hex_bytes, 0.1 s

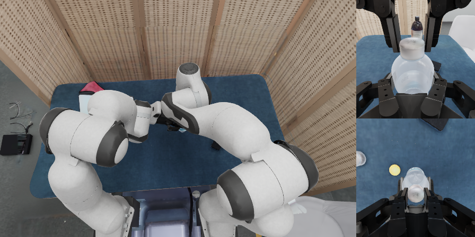R 50 908 499, 0 100 -1, 6 -1 -100, 27. L 49 983 499, 91 42 6, 6 0 -100, 56. Camera 1149, 2 89 46, 100 -2 0

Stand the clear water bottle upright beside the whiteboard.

800800800800800800565800800800800800800CF4
